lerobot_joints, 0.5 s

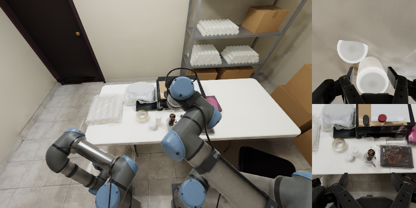R joints -44 -54 -110 -86 70 43, 372 -139 434, 47 -1 -88, -1 -100 1, 87. L joints -27 -175 -123 28 90 120, 272 448 -393, -1 0 -100, -85 -53 0, 70. Camera -82 -50 982, 66 0 -75, -4 -100 -3
{"right_j1.pos": -43.5, "right_j2.pos": -54.0, "right_j3.pos": -109.8, "right_j4.pos": -86.3, "right_j5.pos": 69.7, "right_j6.pos": 42.7, "right_grip.pos": 100, "left_j1.pos": -27.3, "left_j2.pos": -174.9, "left_j3.pos": -123.0, "left_j4.pos": 27.9, "left_j5.pos": 90.2, "left_j6.pos": 119.6, "left_grip.pos": 79}

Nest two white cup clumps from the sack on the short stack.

{"right_j1.pos": -43.5, "right_j2.pos": -54.0, "right_j3.pos": -109.8, "right_j4.pos": -86.3, "right_j5.pos": 69.7, "right_j6.pos": 42.7, "right_grip.pos": 100, "left_j1.pos": -27.2, "left_j2.pos": -175.9, "left_j3.pos": -122.1, "left_j4.pos": 28.0, "left_j5.pos": 90.1, "left_j6.pos": 119.7, "left_grip.pos": 45}
